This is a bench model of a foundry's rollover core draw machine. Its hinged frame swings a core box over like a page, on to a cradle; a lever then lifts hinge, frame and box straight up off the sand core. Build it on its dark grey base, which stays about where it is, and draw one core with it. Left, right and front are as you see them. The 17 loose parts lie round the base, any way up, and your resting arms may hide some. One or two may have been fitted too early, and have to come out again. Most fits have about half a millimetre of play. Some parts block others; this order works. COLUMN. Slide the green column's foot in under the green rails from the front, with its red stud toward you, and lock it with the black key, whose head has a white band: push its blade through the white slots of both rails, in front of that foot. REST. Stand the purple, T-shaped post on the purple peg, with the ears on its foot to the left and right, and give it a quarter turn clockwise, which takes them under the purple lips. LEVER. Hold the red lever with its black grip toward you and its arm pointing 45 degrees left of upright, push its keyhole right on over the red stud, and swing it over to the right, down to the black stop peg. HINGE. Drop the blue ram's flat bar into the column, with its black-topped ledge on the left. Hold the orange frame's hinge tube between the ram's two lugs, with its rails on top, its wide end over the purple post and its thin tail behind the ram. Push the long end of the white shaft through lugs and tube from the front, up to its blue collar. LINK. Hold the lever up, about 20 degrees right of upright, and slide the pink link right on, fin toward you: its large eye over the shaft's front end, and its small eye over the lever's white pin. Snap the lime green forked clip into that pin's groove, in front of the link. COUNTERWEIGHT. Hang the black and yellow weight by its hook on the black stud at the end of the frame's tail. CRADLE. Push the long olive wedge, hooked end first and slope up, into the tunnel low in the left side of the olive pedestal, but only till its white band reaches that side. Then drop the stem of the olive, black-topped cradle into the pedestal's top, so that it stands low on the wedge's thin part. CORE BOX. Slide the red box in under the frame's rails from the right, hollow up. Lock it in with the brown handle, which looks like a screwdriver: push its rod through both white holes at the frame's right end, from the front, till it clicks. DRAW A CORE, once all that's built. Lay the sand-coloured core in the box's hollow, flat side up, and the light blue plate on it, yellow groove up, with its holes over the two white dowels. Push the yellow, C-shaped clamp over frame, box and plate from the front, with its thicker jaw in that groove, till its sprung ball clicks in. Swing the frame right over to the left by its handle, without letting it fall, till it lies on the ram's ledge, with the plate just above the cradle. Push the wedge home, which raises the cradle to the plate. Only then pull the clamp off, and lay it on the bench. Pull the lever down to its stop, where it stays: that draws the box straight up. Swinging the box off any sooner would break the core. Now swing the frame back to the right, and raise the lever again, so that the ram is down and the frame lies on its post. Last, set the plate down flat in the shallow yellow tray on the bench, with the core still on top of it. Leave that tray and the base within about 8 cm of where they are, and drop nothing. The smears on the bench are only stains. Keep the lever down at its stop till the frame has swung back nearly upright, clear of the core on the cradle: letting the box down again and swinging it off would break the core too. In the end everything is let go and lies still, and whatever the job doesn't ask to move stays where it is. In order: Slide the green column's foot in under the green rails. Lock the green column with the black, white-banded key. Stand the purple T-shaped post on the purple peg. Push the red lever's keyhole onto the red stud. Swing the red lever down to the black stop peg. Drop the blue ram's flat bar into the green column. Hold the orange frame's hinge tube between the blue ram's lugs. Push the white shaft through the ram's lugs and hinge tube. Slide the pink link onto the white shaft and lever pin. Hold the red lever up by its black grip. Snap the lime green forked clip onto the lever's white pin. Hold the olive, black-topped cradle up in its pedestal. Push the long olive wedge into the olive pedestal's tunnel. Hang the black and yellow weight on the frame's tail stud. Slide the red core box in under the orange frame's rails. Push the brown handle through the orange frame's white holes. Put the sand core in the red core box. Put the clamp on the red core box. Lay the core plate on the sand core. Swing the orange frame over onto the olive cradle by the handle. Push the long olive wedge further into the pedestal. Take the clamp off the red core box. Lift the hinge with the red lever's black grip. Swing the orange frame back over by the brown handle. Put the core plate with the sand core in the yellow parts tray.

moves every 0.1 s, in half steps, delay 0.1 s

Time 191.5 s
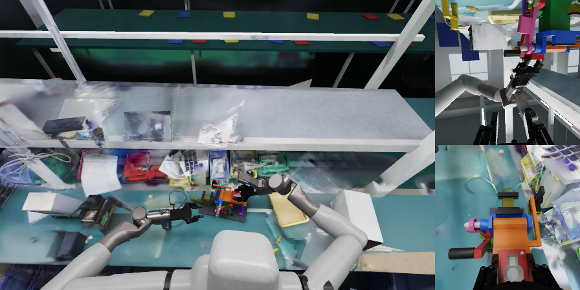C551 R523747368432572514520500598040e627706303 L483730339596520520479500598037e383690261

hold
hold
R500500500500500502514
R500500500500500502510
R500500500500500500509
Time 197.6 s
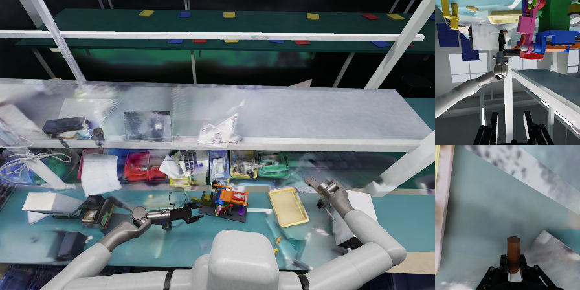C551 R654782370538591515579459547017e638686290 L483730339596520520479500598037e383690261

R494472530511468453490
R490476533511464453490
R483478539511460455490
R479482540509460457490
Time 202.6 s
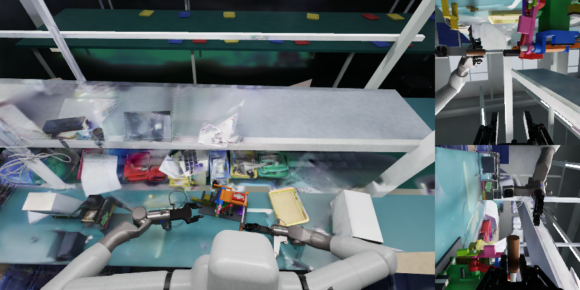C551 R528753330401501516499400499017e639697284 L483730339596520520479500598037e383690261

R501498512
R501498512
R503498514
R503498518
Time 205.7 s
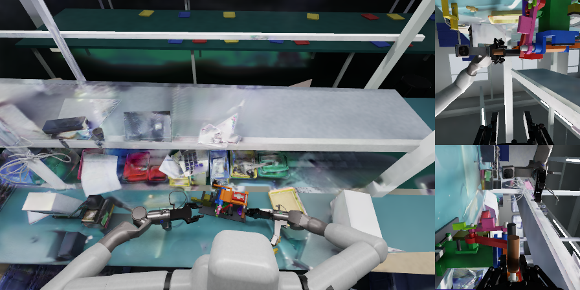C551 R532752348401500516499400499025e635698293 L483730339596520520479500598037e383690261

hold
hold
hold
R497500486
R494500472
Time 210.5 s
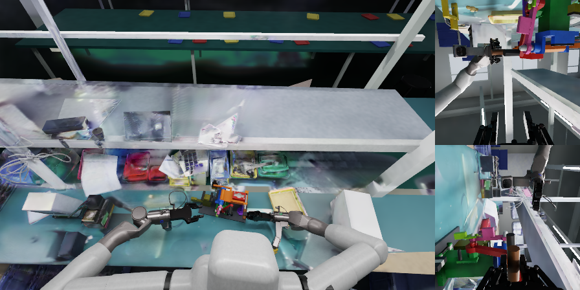C551 R532752344401500511500400500017e636699292 L483730339596520520479500598037e383690261

R501500508
R500500506
hold
hold
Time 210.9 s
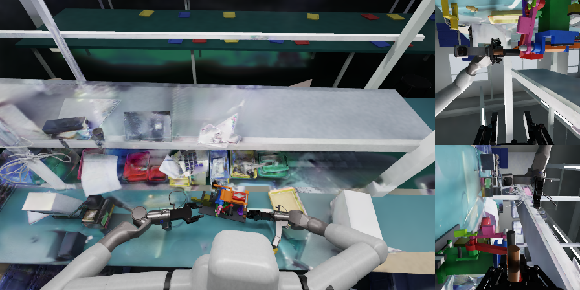C551 R533752345401500511500400500017e636699292 L483730339596520520479500598037e383690261

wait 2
R500500502
R500500506
R500500504500502500520
R500500502500500500520
R498498498500500500517
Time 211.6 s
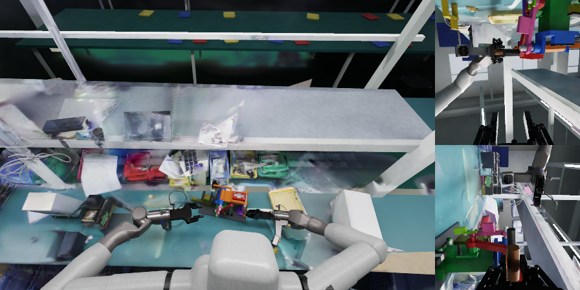C551 R533752346401500512499400499031e635699293 L483730339596520520479500598037e383690261

R498498496500500500505
R498498496
hold
hold
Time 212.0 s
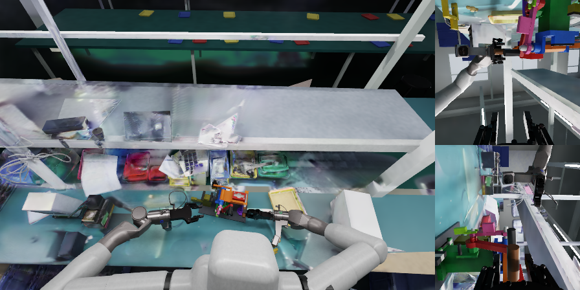C551 R533752346401501512499400499036e636699292 L483730339596520520479500598037e383690261

R497500480
R493500462
R493502452
R493504450
R494504468498498500465
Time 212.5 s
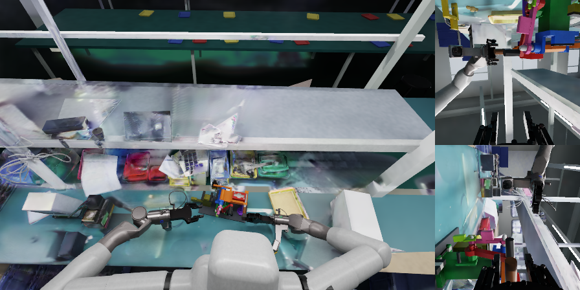C551 R531752338401500513500400498036e637698289 L483730339596520520479500598037e383690261

R497504486498498500465
R500504496500500500477
R500504496
R500504496
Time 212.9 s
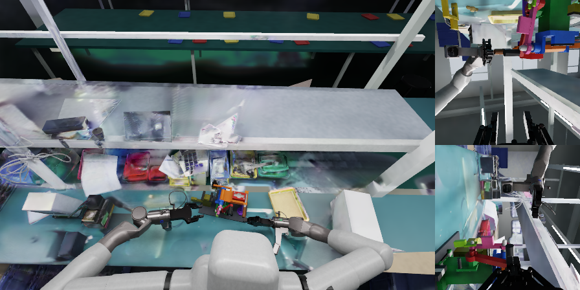C551 R531752337401500512500400499000e638698288 L483730339596520520479500598037e383690261

hold
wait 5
R503500508
R503500514
R503500520
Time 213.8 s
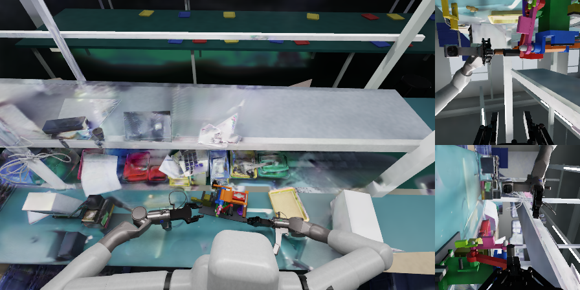C551 R531753337401500512500400499000e637698288 L483730339596520520479500598037e383690261

R504496522
R506494524
R504496524
R504496524
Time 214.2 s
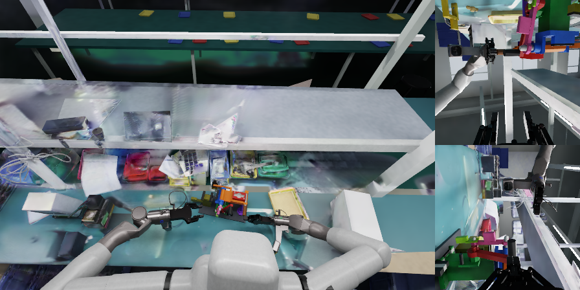C551 R532753341401500512500400499000e637699290 L483730339596520520479500598037e383690261

R504496522
R503496516
R503496512
R498496502
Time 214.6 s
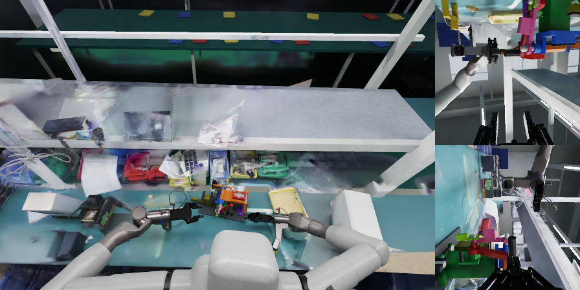C551 R532753342401500511500400500000e636699291 L483730339596520520479500598037e383690261

R496498494500498500500
R498498494
R500498496
hold
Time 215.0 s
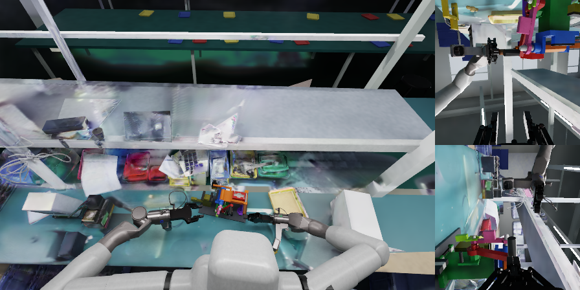C551 R532753342401500511500400500000e636699291 L483730339596520520479500598037e383690261

hold
R504498496502494496500
R508498493503490492500
R529502510509478479514
R546504527512468469509
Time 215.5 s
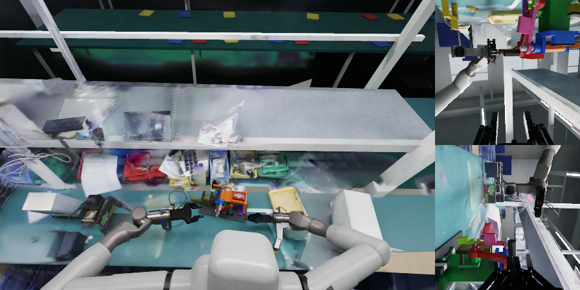C551 R534754339400508501492400498002e636697292 L483730339596520520479500598037e383690261

R557504538518466465518
R560508532521464460511
R564518522523464458518
R563520516525466458513
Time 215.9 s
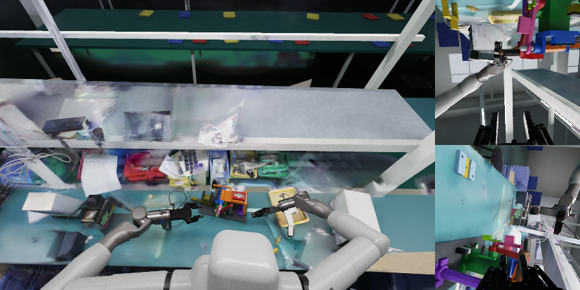C551 R547757344410537478468408479022e634691297 L483730339596520520479500598037e383690261

R564528502525470456518
R564530496527472456512
R563536484527472456517
R563538478529474458512
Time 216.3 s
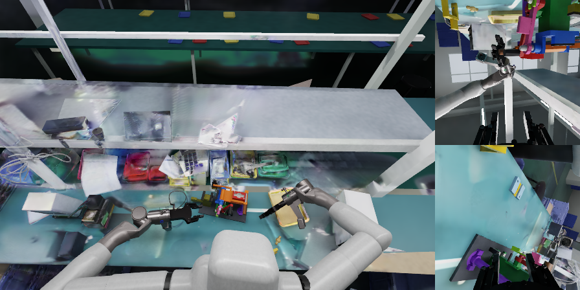C551 R561764343433568471448429454043e634685298 L483730339596520520479500598037e383690261

R562542466531476458518
R559544460531480458512
R555546452533482458511
R552548446535482457506
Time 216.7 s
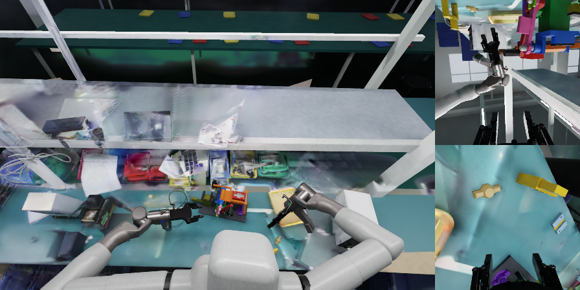C551 R575775337464592483438462431061e638683289 L483730339596520520479500598037e383690261

R544548441533484462500
R538546439532486466500
R526536446522490474500
R515528455513494483500
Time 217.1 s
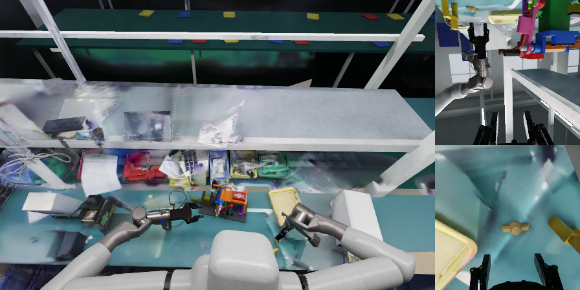C551 R584783327489599503440496420064e642686277 L483730339596520520479500598037e383690261

R506514477505496492500
R499506486
hold
hold
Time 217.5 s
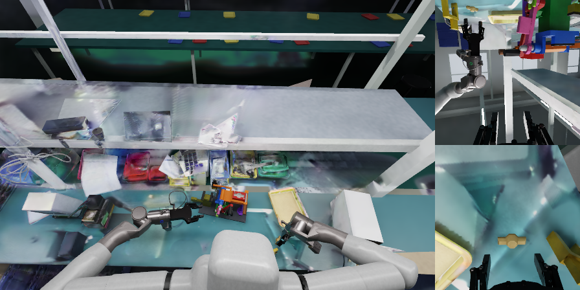C551 R584785325493600505441500419064e642688275 L483730339596520520479500598037e383690261

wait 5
R500522500
R498544502
R498552498500502502500
R498548498
R500538496
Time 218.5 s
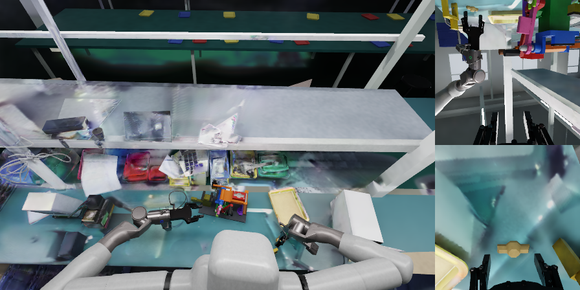C551 R584794325492599507440501420064e642688278 L483730339596520520479500598037e383690261

R500528500
R500516500498500500494
R500506500498500500494
R500502500500502500487
